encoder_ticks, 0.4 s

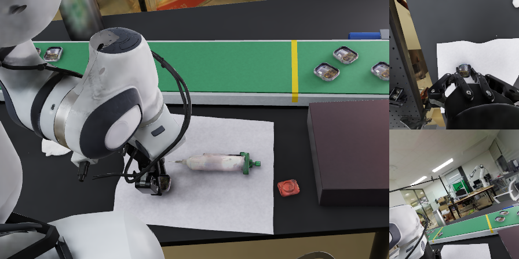R joints 21 14 -14 -160 35 173 64, 354 -10 18, -1 0 -100, 100 -3 -1, 39. Camera -123 -204 748, 63 14 -76, 9 -99 -11
2286,2210,1888,227,2447,4012,2773,39

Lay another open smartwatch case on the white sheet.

2288,2210,1888,226,2447,4012,2773,54
